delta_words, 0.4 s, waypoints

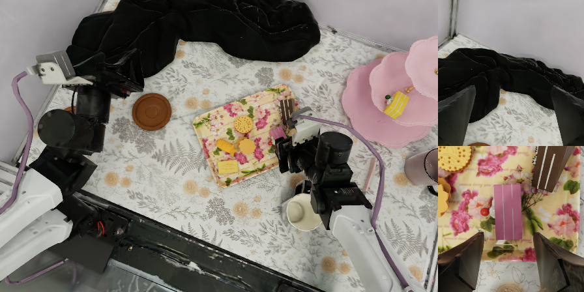R 178 714 151, -29 67 68, 92 1 38, 57. L -205 507 293, 11 -10 99, 91 -39 -14, 86. Camera 765, 0 98 21, 100 0 0

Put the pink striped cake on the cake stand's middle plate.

R left 2 down 16 away 5 tipaway 1 ccw 1 L right 0
